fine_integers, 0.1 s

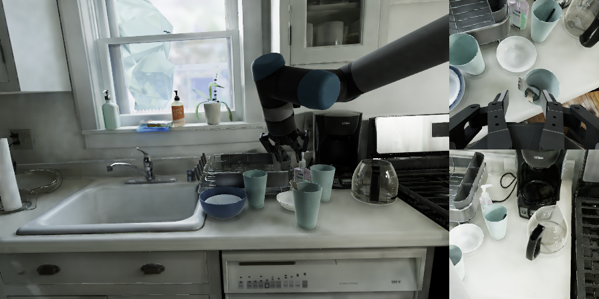R 626 106 230, 23 -45 -86, -81 -58 8, 43. Camera 61 629 426, 86 -47 -22, -49 -87 -5
62598,10645,23012,24793,-12357,6078,4322

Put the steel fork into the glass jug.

63132,10485,22735,24695,-12508,6064,4281
